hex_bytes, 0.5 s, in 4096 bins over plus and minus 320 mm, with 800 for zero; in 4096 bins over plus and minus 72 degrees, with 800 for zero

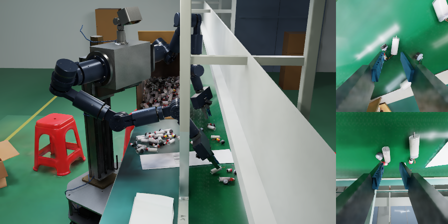R 218 766 1416, 59 81 -3, 6 -1 100, 31. L 243 758 2015, 34 94 -1, -56 19 -80, 31. Camera 842, 0 34 94, 100 0 0

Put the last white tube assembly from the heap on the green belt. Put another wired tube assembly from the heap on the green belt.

7E68037EB8007FB7FEADC80D7F67EB800800800AD9
